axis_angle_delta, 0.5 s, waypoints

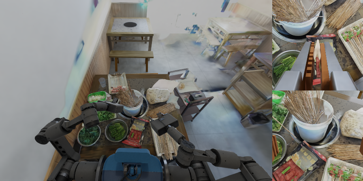R 312 -135 461, 77 36 -53, 46 -89 6, 68. L 365 114 474, 51 -36 -78, -36 -92 18, 4. Camera -49 -9 1147, 64 1 -77, 4 -100 2

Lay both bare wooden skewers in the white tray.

right position: 0.3 14.3 -2.3; rotation: -0.32 -0.30 0.90 26.9; gripper: 6.3
left position: 1.0 1.6 0.0; rotation: -0.53 0.62 -0.58 13.0; gripper: 0.1
